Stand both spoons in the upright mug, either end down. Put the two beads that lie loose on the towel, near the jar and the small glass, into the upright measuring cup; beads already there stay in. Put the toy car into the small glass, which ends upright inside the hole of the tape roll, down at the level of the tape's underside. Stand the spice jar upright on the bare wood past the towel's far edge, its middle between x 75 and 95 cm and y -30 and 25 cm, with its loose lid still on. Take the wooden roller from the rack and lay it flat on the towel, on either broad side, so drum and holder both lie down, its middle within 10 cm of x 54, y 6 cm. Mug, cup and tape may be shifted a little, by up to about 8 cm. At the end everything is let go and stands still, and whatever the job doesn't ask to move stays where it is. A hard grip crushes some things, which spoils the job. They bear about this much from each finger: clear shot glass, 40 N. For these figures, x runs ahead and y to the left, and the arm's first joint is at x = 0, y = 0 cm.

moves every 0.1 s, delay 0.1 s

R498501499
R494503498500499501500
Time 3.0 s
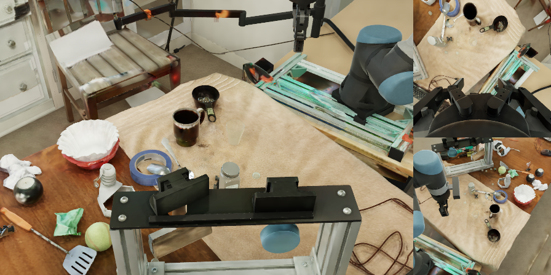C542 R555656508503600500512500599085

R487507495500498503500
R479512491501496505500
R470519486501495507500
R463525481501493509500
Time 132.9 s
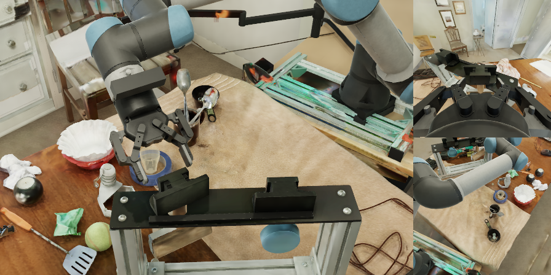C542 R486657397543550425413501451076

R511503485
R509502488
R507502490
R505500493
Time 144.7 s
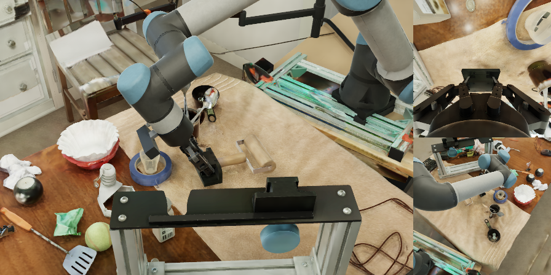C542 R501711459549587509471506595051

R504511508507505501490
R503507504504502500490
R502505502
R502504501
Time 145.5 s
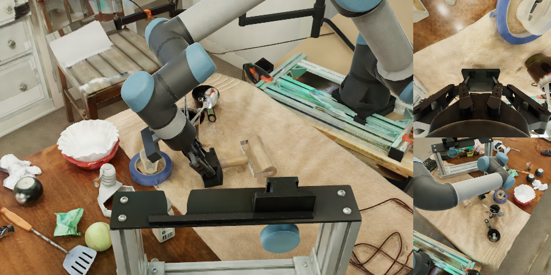C542 R502714461549586513475500597051

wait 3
R499505499
R499511500
R499517500
R500521500
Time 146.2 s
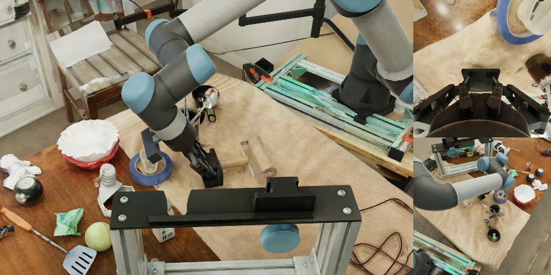C542 R502715461549586513474500597051

R500524500
R500523500
R500519500
R500516500
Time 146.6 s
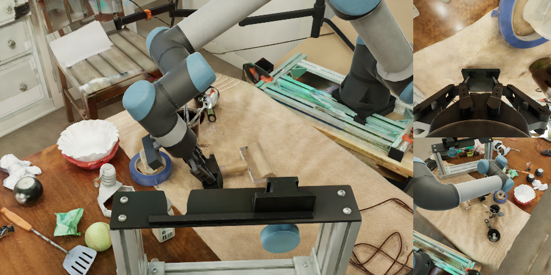C542 R502721461549587513474500597051

R500511500
R500508500
R500506500
R500504500
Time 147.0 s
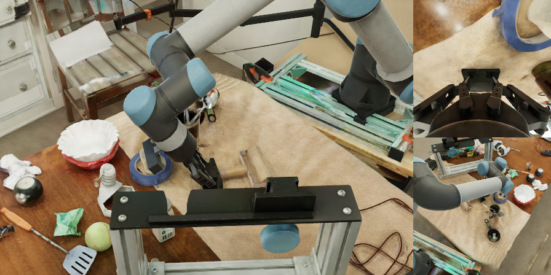C542 R502723461549587513474500597051

R500502500500501500525
R500502500500501500525
R500501500500501500525
R499501500500500500525
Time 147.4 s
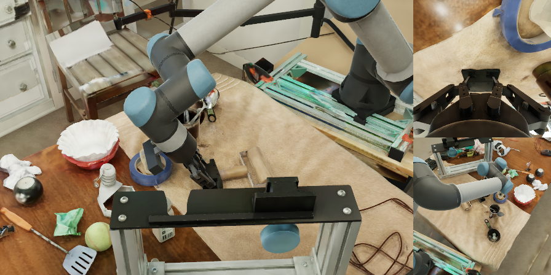C542 R502724461549587513475500597054

R496495499500500500523
R494490499500500500508
R491484498
R489481498
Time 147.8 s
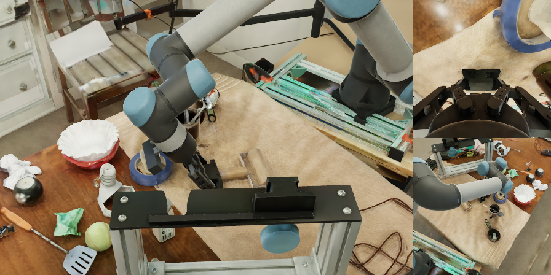C542 R502723461549586513475500597076

R488479497
R487478498
R488481498
R488481499
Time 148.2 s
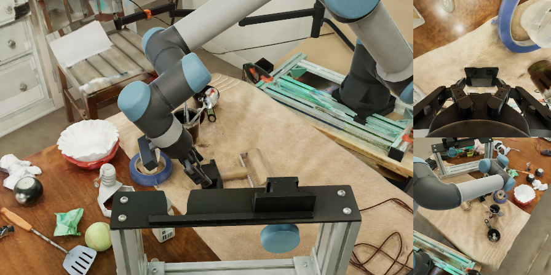C542 R500719460549586513475500597077

R488481499
R487479499
R487478498
R486478498
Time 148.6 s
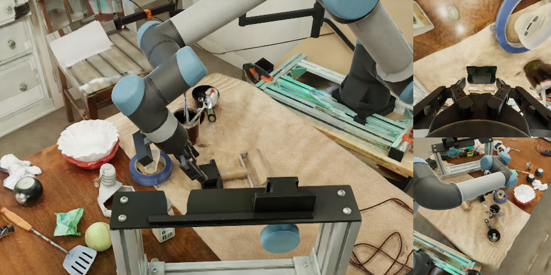C542 R497715459549586512475500597077

R486477498
R488481499
R491486500
R494491501
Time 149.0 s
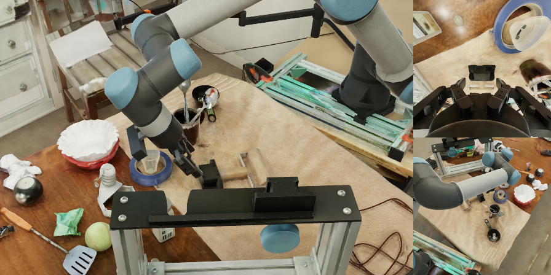C542 R494710459549586512475500597077

R496495501
R497497502
R498498502
R499499501
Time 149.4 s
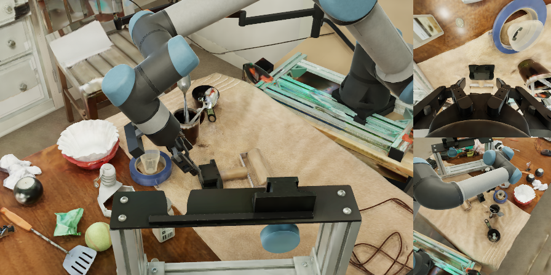C542 R493708459549586512475500597077

hold
hold
hold
hold
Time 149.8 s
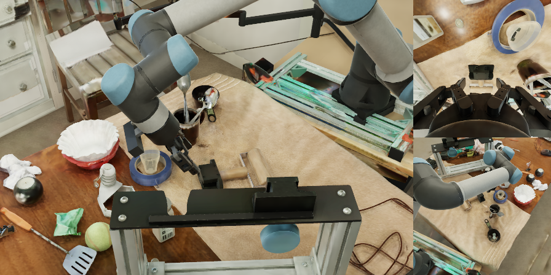C542 R493708459549587513475500597077

hold
hold
hold
hold
